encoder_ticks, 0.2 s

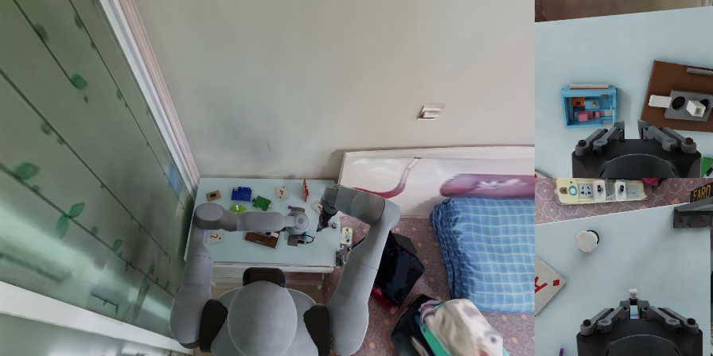R joints 52 70 -136 78 -101 5 40, 498 -238 61, -11 16 -98, -98 12 13, 11. L joints -20 -84 74 -83 29 -10 77, 484 -78 69, 29 11 -95, 6 99 13, 19. Camera -103 -24 1396, 56 3 -83, 3 -100 -2
2634,2846,498,2934,900,2109,2508,11,1820,1090,2891,1102,2377,1939,2921,19

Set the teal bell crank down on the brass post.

2626,2872,519,2941,924,2137,2492,0,1810,1119,2911,1071,2383,1952,2938,18
